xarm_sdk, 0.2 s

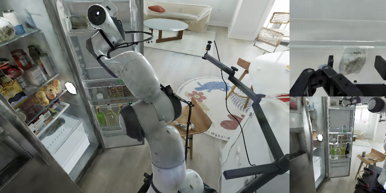R 732 -400 1500, 68 -65 -34, 69 73 -1, 70. Camera -34 215 1778, 46 -59 -67, -79 -61 0
arm.set_servo_cartesian([732.0, -400.1, 1499.5, -178.7, 69.9, 137.9])
arm.set_gripper_position(681)

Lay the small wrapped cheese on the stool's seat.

arm.set_servo_cartesian([730.6, -399.8, 1497.7, -178.7, 69.8, 137.9])
arm.set_gripper_position(290)
